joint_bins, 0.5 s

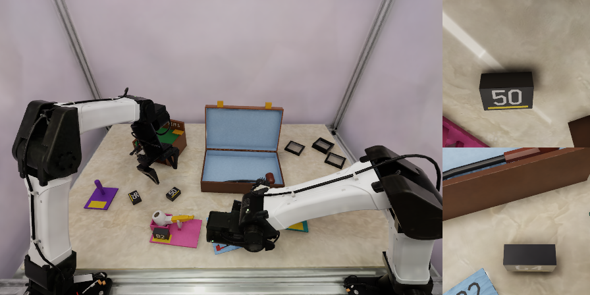R joints 79 115 77 -57 50 99, 188 -79 84, 75 -19 -64, -28 -96 -5, 76. L joints -22 117 96 -72 19 -76, 327 205 98, -17 -28 -95, 81 -59 2, 76. Camera -172 28 638, 76 -1 -65, -1 -100 1

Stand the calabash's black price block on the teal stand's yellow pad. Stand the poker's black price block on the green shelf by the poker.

128 131 126 133 128 127 214 133 132 126 129 131 129 213
